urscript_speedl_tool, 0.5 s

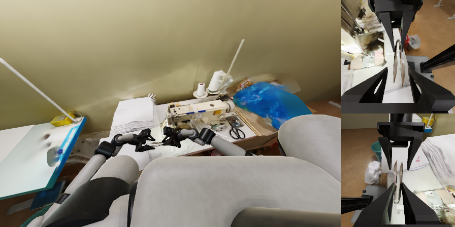R -50 532 254, -83 54 -10, -12 0 99, 18. L -113 537 249, 78 62 6, 7 1 -100, 49. Base. Camera 669, -1 74 68, 100 2 0

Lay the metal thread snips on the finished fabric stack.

speedl(in_tool([0.000, 0.002, 0.000, -0.01, 0.00, 0.00]), a=5) # right
rq_move(255) # right
speedl(in_tool([0.000, 0.001, 0.001, -0.01, -0.01, 0.00]), a=5) # left
rq_move(255) # left
set_base([0.000, 0.000, 0.000])
